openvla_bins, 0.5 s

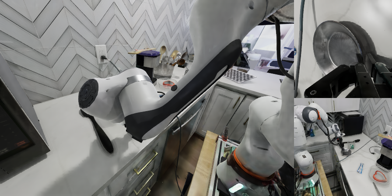R -24 119 534, 31 38 87, -46 86 -21, 13. Camera 408, 6 -85 -53

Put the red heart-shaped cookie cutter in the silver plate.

128 128 128 128 128 128 39
